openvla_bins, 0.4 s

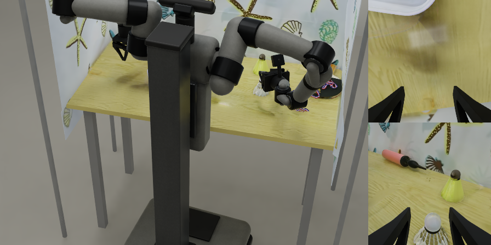R 312 -191 2245, -34 -46 82, 94 -21 27, 44. L -222 -267 2315, 1 79 61, -43 56 -71, 56. Base. Camera 1332, 0 -79 -61

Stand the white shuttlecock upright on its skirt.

134 119 107 128 130 127 127 128 128 128 128 128 128 160 128 128 128
